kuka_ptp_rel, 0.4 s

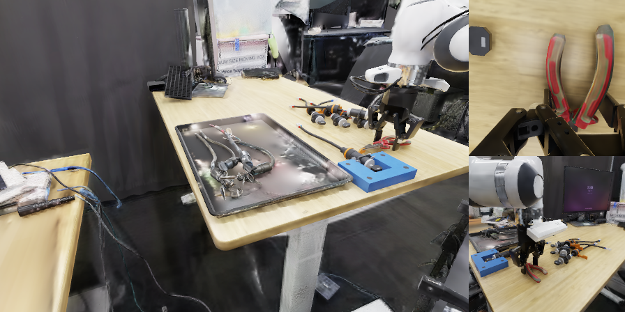R joints -98 44 65 -136 -64 136 -63, 420 -219 13, 0 0 -100, -97 24 0, 53. Camera 206 534 346, 66 -58 -48, -67 -74 -3

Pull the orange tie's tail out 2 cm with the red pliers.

PTP_REL {A1 -0.94, A2 -0.10, A3 -0.08, A4 0.00, A5 0.08, A6 0.07, A7 -1.10}
GRIP(13.7)
